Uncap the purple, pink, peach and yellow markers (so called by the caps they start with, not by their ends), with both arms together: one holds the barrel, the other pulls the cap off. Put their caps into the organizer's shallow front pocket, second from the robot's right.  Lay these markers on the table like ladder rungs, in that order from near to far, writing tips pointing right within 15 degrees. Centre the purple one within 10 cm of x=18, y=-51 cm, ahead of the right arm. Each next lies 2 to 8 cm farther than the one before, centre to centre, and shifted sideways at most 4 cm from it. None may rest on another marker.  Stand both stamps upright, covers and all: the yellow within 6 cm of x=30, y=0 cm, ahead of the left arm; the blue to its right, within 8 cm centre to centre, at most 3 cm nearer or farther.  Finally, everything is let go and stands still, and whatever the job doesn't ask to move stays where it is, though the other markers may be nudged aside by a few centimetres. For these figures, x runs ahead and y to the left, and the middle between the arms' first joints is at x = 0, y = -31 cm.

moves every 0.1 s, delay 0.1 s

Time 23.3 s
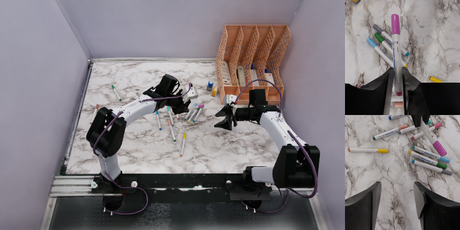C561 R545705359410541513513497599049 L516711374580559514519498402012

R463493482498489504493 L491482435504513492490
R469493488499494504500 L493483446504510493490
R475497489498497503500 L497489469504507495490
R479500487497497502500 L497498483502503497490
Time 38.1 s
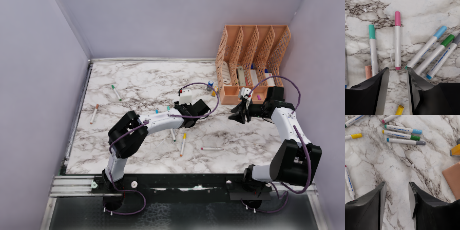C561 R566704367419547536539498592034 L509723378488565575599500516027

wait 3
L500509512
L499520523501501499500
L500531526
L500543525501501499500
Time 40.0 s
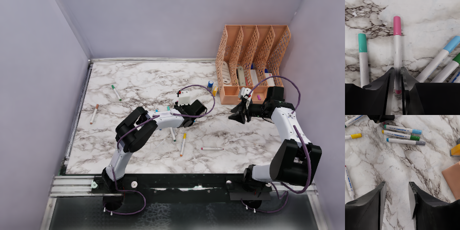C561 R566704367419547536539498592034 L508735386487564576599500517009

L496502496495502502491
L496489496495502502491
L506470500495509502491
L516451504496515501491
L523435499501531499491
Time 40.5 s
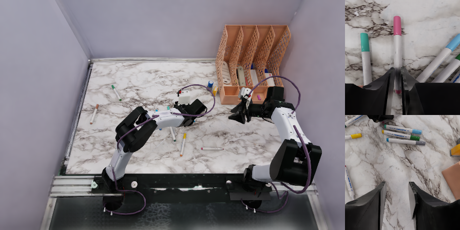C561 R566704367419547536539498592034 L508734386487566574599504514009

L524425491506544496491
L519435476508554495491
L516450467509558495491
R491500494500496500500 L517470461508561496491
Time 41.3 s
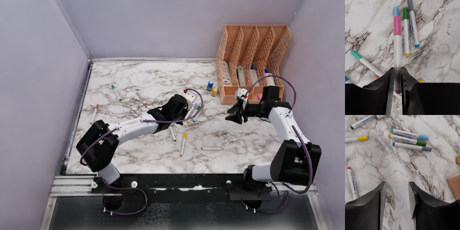C561 R559703365416545529531497595034 L511714370551564558575501433009

R444495476500474507500 L512482450506562489491
R447497482499480506505 L511482453505556488491
R452496486500485504505 L509483454504551489491
R461496490502492503500 L508485459503540491491
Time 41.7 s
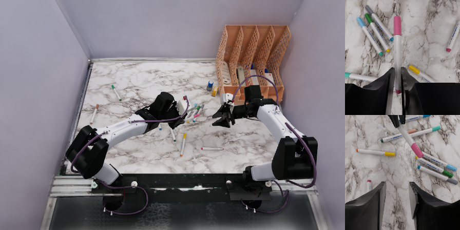C561 R542703358409540505505499600037 L511710361576558528535500406009

R468498492501497502500 L507486465502532492491
R476503489500499501500 L507486475502522493491
R481505487499499500500 L506485483502515493491
R489504492 L506485489502510494491
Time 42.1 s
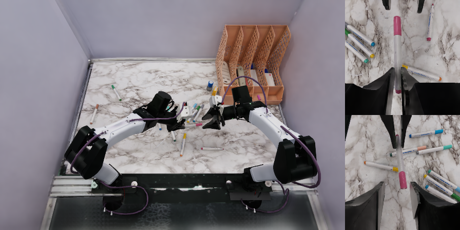C561 R531703354407537497496499600038 L512710353583556509511499401009

R496505497 L505485491501508494491
R502505500501503498500 L505485492501507494491
R503505500501503498500 L505485493501507494491
R504506499501502497500 L505486494501506494491
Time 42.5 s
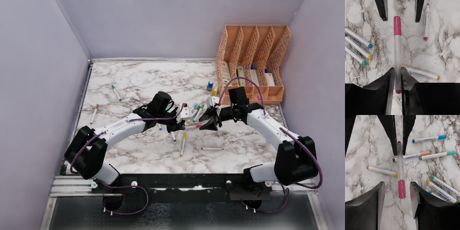C561 R528702353407536495495500600038 L512709352584555506507500400009

R504505499501502497500 L504489496501504496491
R504504499501502497500 L503493498500502497491
R503504499 L502496500
R502503500 L502497502
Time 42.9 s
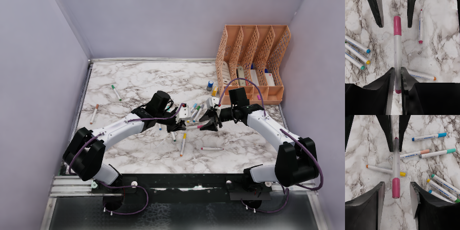C561 R529703352407537497496499600038 L513707350586551502503500400009

L501498503
L501499503
L500500502
hold
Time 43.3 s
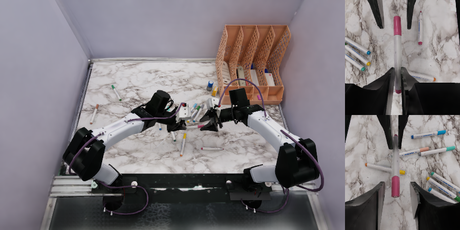C561 R529704353408539498497498600038 L513706351586551502502500400009

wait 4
L500502501
L500502500
L499502500
R500504498 L499502500
R500508497 L500502500
R500508496499500501483 L500503500
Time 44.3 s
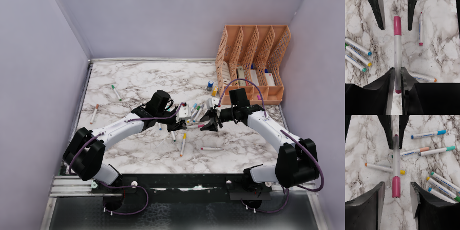C561 R529704352408539498497499600038 L514705351587550502502501400009

R499505498500500501483 L500502500
R499501500501499501487 L500502500
R499498501 L500502500
R499499501 L500502500
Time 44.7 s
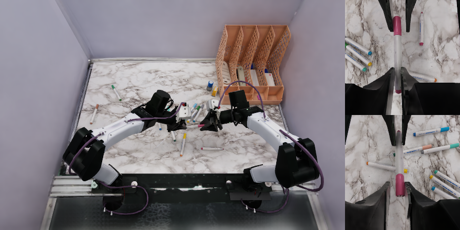C561 R529706352408539498497500600022 L514706351586550503503500400009

R499498501
R499499501
R499498501501499501494
R499498501501499501494
R499498501501500501495
R499498500
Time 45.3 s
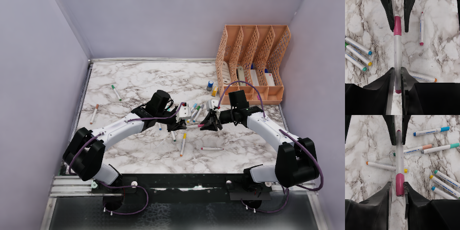C561 R529706352408539497497500600017 L514706351586550503503500400009

R499497500
R499498500
R499498499500500501484
R499498499500500500484
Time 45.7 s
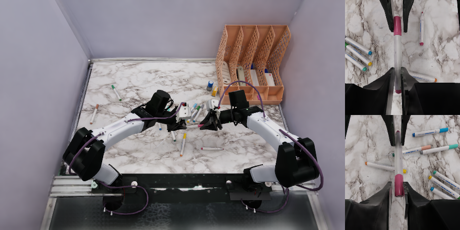C561 R529706352408538498497499600014 L514706351586550503503501400009

R500498499500500500489
R500498499500500500489
R500498499500500500489 L500502499500501500517
R500498499 L500502499500501500517
R500498499 L501508499500501500515
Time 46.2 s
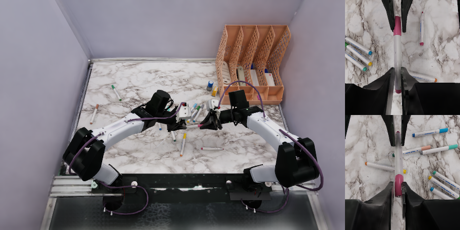C561 R529706352408538498497499600012 L514706351586551503503500400016

R500498499 L502513499
L501510499
L499508498
L498505497
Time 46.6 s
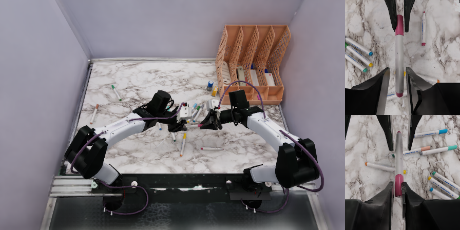C561 R529705352408538498497498600012 L514707352586550503503501400025

L498504496
L498504496500500501475
L497504497500500501475
L497504497500500501484
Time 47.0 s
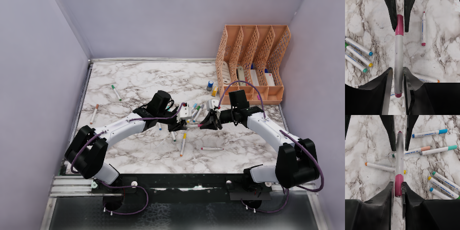C561 R529705352408538498497498600012 L514707352586550503503501400014

L497503498500500501488
L497503498500500501488
L497503498500500501488
L497503498
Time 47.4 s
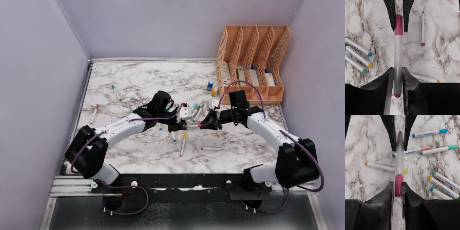C561 R529706352408538498497499600012 L514708352587550503503501400012

L497502499
L497502499
L497502499
L498502499
L498502499
L498502499
L498502499
L498502499
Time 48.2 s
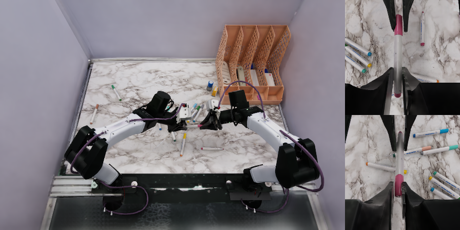C561 R529706352408538498497499600012 L514708351587550503502501400012

L499502499
L499502499
L499502499
L499502499
L499501499
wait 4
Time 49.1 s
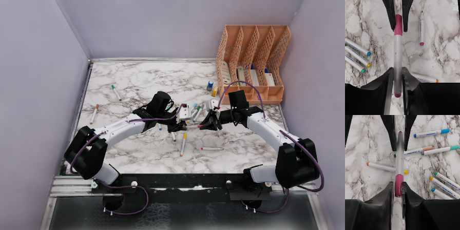C561 R529706351408538497496499600012 L514708351587550502502501400012

R504501504500502499490 L489515500496496506490
R509503507500504497490 L478528500492493511490
R517505507499506496490 L466541498488489516490
R525507508499508494490 L454554497484486521490
R544505504498507493490 L455553496484486520490
R563502502498507493490 L455553496484487520490
R580497518500517493490 L473548496487488519490
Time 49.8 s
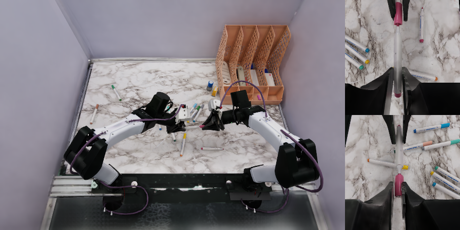C561 R535706353409541501502501600012 L509714350582557503507495400012

R580498524501522493490 L515516500497496506490
R579507534498531494490 L554499507507499498490
R580511545497538493490 L576492512510499495490
R579514551496542493490 L597482518515500489490
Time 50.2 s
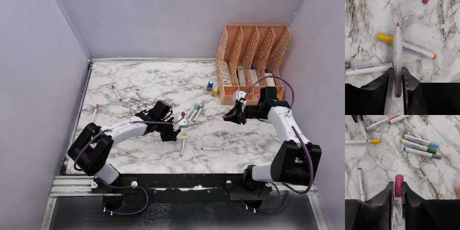C561 R560702363414544527529498596012 L504728345568573501515487402012

R581516557496547492490 L608474520517502485490
R581518556495550493490 L605483516515503483490
R582520553494552494490 L597494511512504484490
R582524550493553495490 L574507510508502486490
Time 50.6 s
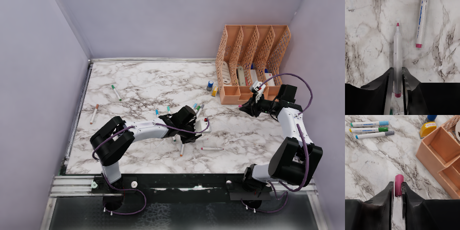C561 R582703378435549558565498576012 L528730345569573504508497400012

R583525549492553496490 L556512510505501487490
R584524554495552497490 L542508510503499488490
R587519559498552496490 L534507510502499489490
R571520566501543495490 L527508505500500492490
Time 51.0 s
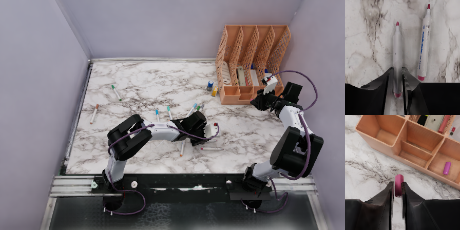C561 R601711390465557574591503541012 L539737346571570506507501400012

R554523568503534495490 L521508501499500494490
R532530556503523495490 L515507498498500496514
R517535543502515496490 L513507497498501497514
R509532527502509496490 L513506497498501497513
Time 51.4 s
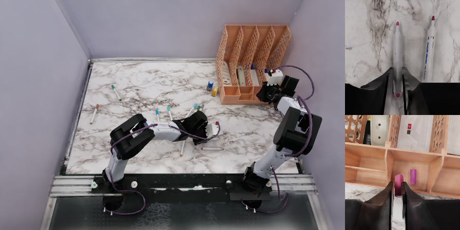C561 R613721406487560579599504514012 L542737347574567508507503400018

R509527519502507495490 L512506495497501498500
R511514515503506495490 L510487498497497499500
R511505512504505494490 L507469500496494500500
R510500510504505495490 L496451508497472499500
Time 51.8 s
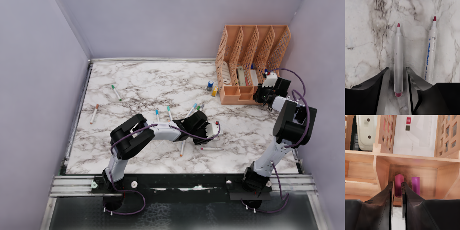C561 R613730410489563577599505511012 L541737348573568508509503400025

R510497509504504494490 L487433515499453495500
R509498508504504495514 L479430515502441490500
R509499508503504495510 L470441512504437487500
R507494505503503495509 L459469507502436489506
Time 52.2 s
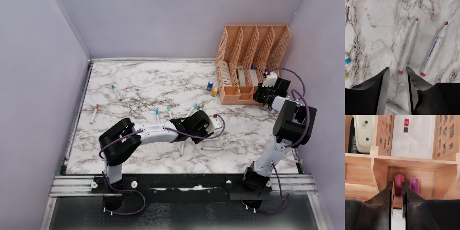C561 R614730411490561578599504509017 L534724349562572533543505410025

R505490501502502497500 L453489505501436492506
R503481493500501498500 L454495503501436492507
R501472486499500499500 L455493502504436490500
R501458474 L457490502506438488500
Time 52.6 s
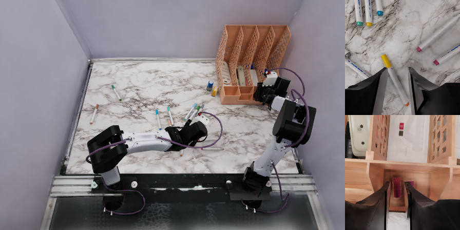C561 R615729411493561579600501508021 L518723347532573561584509446032

R502446464499500500500 L459488502508439487500
R503448465501500499500 L468487506509445487500
R506460466500500499500 L478487510510450487500
R504484474 L487493512509461489505
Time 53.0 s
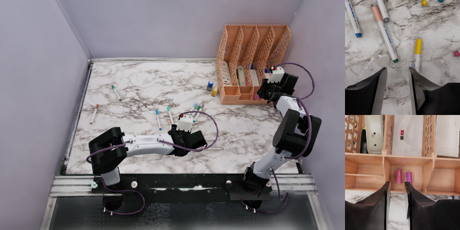C561 R615712406495558582600499506021 L503723345496570572599510495033

R500502480495498501500 L490499511507470491505
R498508484495498502500 L496497510507480491500
R498507487496498502500 L505494510507487491500
R499505488497498501500 L511492512507492491500
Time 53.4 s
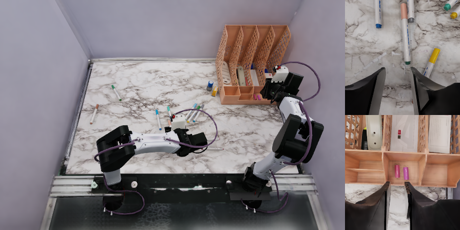C561 R616709403496558581600499506021 L497724345479568571597509521037

R499505488497498501500 L514492512506494491500
R499504489 L516492512506495492500
R498503492 L516493512506496492500
R498501495 L514494511505497493500
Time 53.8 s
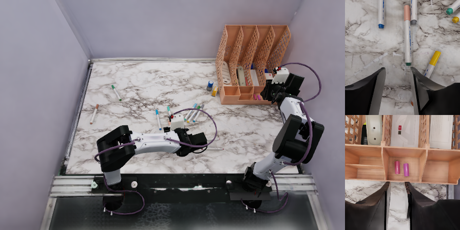C561 R616710401495560580600500507021 L497723345478567571597506525037

R498500498 L509497507503498495500
L506499505502499497500
L505499503
L503500501
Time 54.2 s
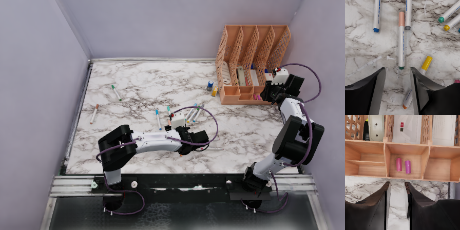C561 R616711400494560579600500508021 L499722348478565573596502527037

hold
hold
hold
hold
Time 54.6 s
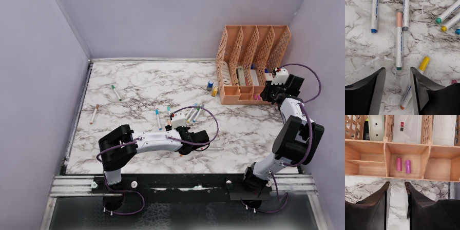C561 R616711400494561579600500508021 L500722348479565573596500527037

hold
L498512510500501500500
L497524521500501499500
L496535524
L493546519500502501500
L496544506498504502500
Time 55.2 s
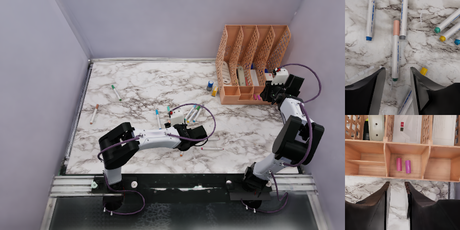C561 R616711400494561579600500508021 L499727354479564574595497530037

L498538498497506502500
L496529495495505503500
L492525494494503504500
L491520494494502504500
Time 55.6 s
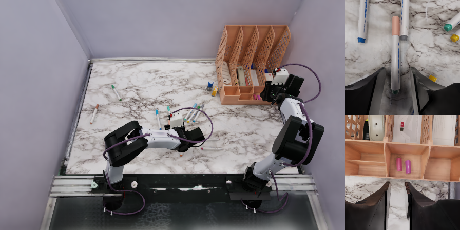C561 R616711400494561579600500508021 L499736356480564574596499527037

L491517493494502503500
L492514492494502503494
L492514491494502503494
R493498496501497500500 L492514491494502503463
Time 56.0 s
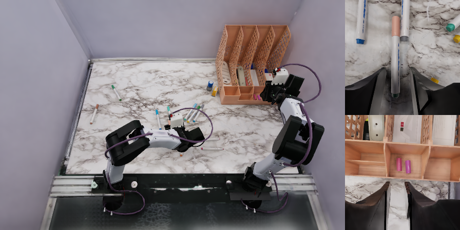C561 R616711400494561579600500508021 L498737356479564574596500527034

R485497491502494500500 L492513491494502502467
R468496482503485500500 L492512491494502502479
R453492476504477501500 L492512490494502503488
R441490471505468502500 L493511491494501503488
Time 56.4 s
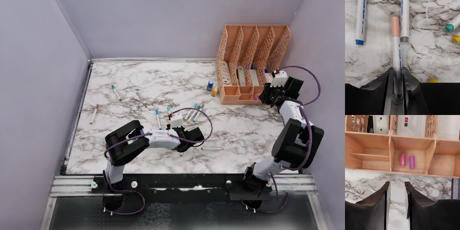C561 R612711396491560579599500512021 L498737357480563575596499527012

R431492466505461503500 L493510492494501503488
R429496461503459504505 L493496492494501503490
R430500457502458505505 L493482493494501504490
R433500456501458505506 L508462499495509503490
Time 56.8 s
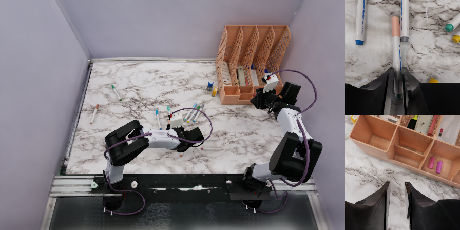C561 R597706388467554577591497541024 L498737356480564574596500526012

R434500455501458506500 L524442506496517502490
R435500455501458507500 L534433506502534498490
R435500454500458508500 L535429504507547494490
R437498454500459509505 L526439496510557493490
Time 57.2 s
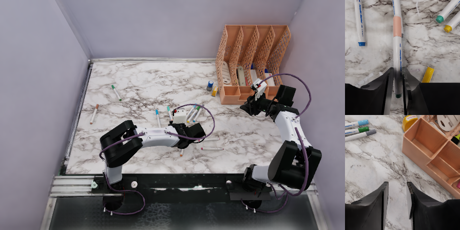C561 R581704379441550563571496571027 L501729355489569571599506509012

R438494455500460509505 L523450492511561494490
R440489459500462510506 L528458493512563493490
R442486464501464510500 L532460492512565491490
R442488467500467510500 L534460491512565488490
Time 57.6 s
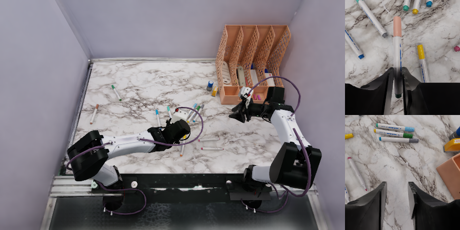C561 R565704368421547538541495591033 L501722351529570566590503457012

R443491468498469510500 L533458489512565485490
R443494472497474509500 L532459488512564484490
R445496476496477509500 L529461487511562484490
R450498479495484507505 L528462492510556484490
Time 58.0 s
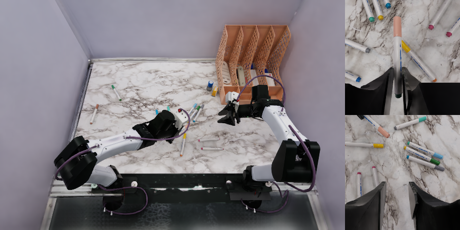C561 R549703361411544514513494599034 L504718349563566540555498417012

R455500482495489507505 L528461498510550484490
R463502485493494506500 L530460507509539486490
R469503486493497505500 L531457513509530487490
R474501488494497504500 L526461509509520489490
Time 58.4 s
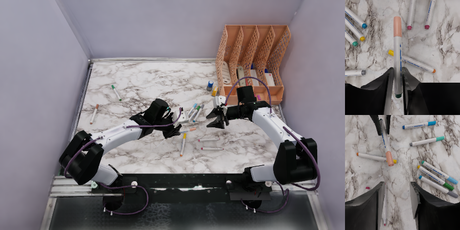C561 R536704356409541503500494600039 L507715349579560511518495402012

R478503486494497503500 L519467505507513490490
R485504489494498501500 L513473501506508492490
R492504491493499500500 L511475502505505493490
R496503495494500500500 L511475504505504494490
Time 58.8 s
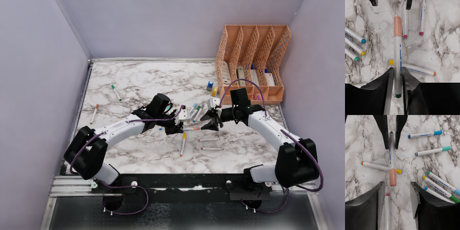C561 R530704354408538499497495600039 L510713350583556503506496400012

R498503495495500500500 L511475505505503494490
R498503495495500500500 L510477506505503494490
R499503494495499500500 L508482505505502495490
R499504494495499500500 L504490502503501497490
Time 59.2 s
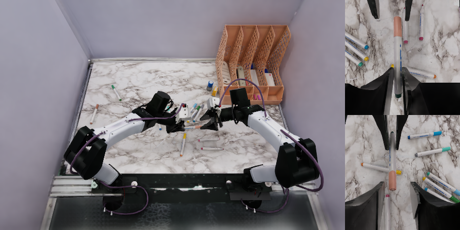C561 R529704354407538500498495600039 L512709351585553502504498400012

R499504494496499500500 L502494502502500498490
R499503494496499500500 L502494502
R500503495496499500500 L502494502
R500503496497500500500 L501495501
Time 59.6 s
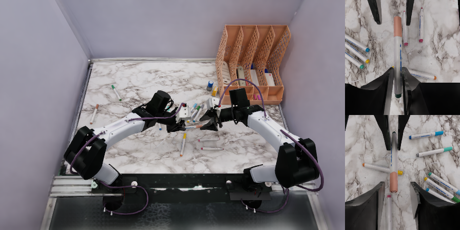C561 R529704353408538499497497600039 L513708351585552502503499400012

R500502498 L501496501
L500497500
L500499500
hold
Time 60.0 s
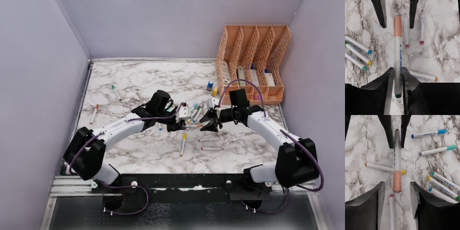C561 R529705353408538498498499600039 L513706351586551503503500400012

hold
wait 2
R496500500500500500477
R493500500500500500477
R494500500500500500467 L500501500
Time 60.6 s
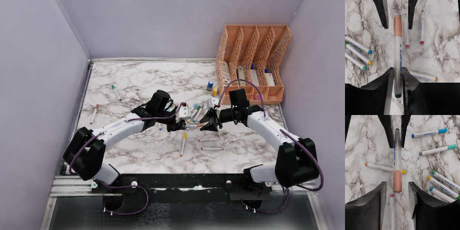C561 R529705352408538498498500600025 L513706351586551503503500400012

R496499502502500500483 L500500500
R499499503502501500489
R499498503502501500489 L499499501
R504500507502503499489 L489511501496496506490
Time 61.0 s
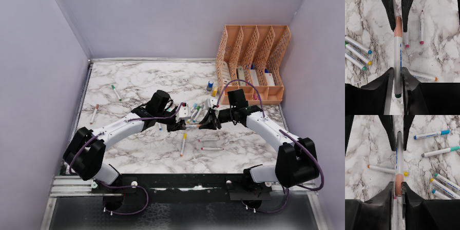C561 R528705352408538497497502600012 L513706351586551503503500400012

R508502510502505497490 L478524500493493510490
R517505511502507495490 L467537498489490515490
R524508510502508493490 L456549496485487520490
R544505508501507492490 L456548496485487520490
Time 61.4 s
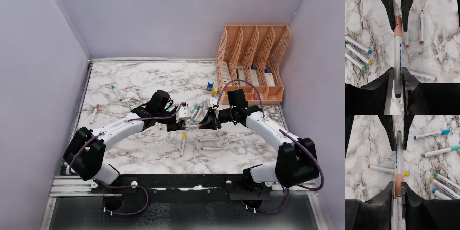C561 R528705352408538497497502600012 L513706351586551503503500400012

R563503505500507492490 L458547495485488519490
R583501519500518490490 L470550497486488520490
R587498528501525490490 L490546498489491516490
R579498535502528491490 L529535501496497510490
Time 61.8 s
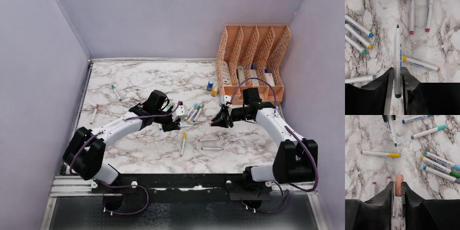C561 R545705356409541509511503599012 L507712353580559507512495401012

R578498545503533490490 L555530506500499506490
R579500552502537490490 L574520515506501502490
R580501556501540489490 L583512520509502498490
R581501557501543490490 L578519519509503497490
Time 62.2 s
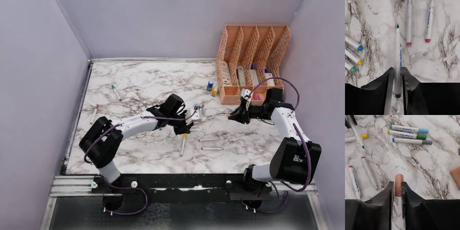C561 R567706367419546536543504590012 L522720353577564503508495400012

R582500557500546490490 L571531515507503497490
R583500555500547491490 L547543508503501500490
R584502553499548492490 L529550504
R585503552499547493490 L513545501499498503490
